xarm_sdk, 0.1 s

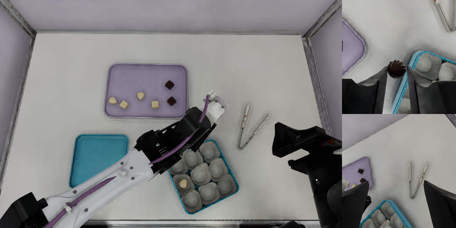R 254 -266 294, 93 -14 -33, -26 -90 -35, 86. L 309 -72 112, 51 -51 -69, -70 -71 2, 29. Camera 145 11 760, 32 0 -95, 0 -100 0
right.set_servo_cartesian([254.2, -266.1, 294.3, -133.7, -61.4, -58.8])
right.set_gripper_position(850)
left.set_servo_cartesian([308.6, -71.7, 112.0, 178.4, -46.1, -43.3])
left.set_gripper_position(287)

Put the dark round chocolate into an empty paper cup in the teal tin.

right.set_servo_cartesian([254.3, -266.2, 294.6, -133.6, -61.4, -58.9])
left.set_servo_cartesian([265.6, -82.8, 125.5, 179.2, -48.7, -51.9])
left.set_gripper_position(88)
